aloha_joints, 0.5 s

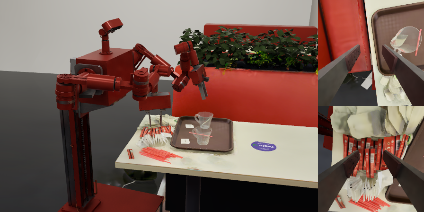R joints -6 108 10 -74 81 93 -25, 266 19 59, 0 12 -99, 90 43 5, 49. L joints -144 -84 129 -116 -38 135 -60, 457 310 143, 32 0 -95, 1 -100 0, 47. Camera 902 -1677 818, -32 88 -34, 94 34 0
[-2.509, -1.457, 2.244, -2.029, -0.662, 2.364, -1.047, 0.49, -0.109, 1.879, 0.181, -1.300, 1.406, 1.632, -0.430, 0.52]

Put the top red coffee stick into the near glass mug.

[-2.509, -1.457, 2.244, -2.029, -0.662, 2.364, -1.047, 0.48, -0.154, 1.882, 0.153, -1.278, 1.391, 1.605, -0.445, 0.19]
